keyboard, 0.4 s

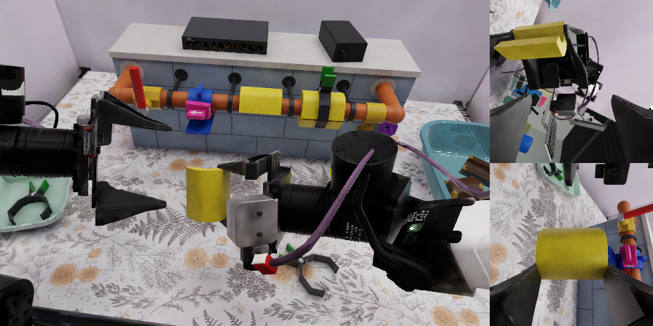R -15 343 294, -95 20 26, -1 -81 58, 70. L -94 279 282, 94 25 24, 11 -87 48, 92. Camera 519, 3 69 72, 100 -4 0

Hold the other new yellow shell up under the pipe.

R> x40
